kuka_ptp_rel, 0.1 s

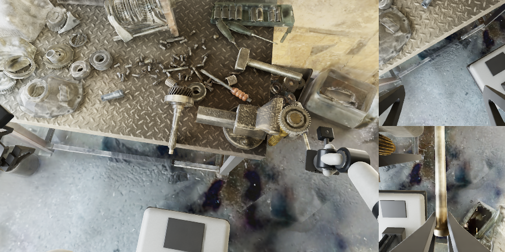R joints -50 64 -72 -81 90 38 8, 387 -389 88, 20 1 -98, 0 -100 -1, 11. L joints -69 113 -85 -107 53 12 -41, 270 465 289, 44 -25 -86, -51 -86 -1, 88. Camera 124 -19 1000, 34 5 -94, 15 -99 0

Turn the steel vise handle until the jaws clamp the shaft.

R: PTP_REL {A1 0.03, A2 0.00, A3 0.01, A4 -0.03, A5 0.03, A6 -0.01, A7 0.05}
R: GRIP(0.0)
L: GRIP(90.0)
